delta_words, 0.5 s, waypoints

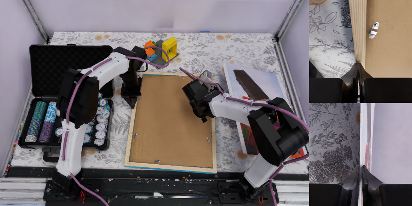R 282 826 499, 67 42 61, 51 -86 4, 5. L -107 896 527, 5 100 -3, 99 -5 -11, 0. Camera 929, -2 86 51, 100 2 0

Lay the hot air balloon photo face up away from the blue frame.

R left 18 down 48 away 2 tipaway 2 tipleft 14 close 5 L left 2 down 6 tipleft 1
